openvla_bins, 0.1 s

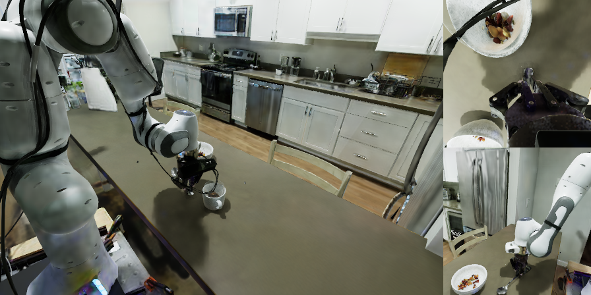R -138 179 901, -3 87 50, -84 25 -49, 17. Camera 617, 2 -87 -49

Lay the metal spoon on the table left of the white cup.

128 128 128 128 128 128 1
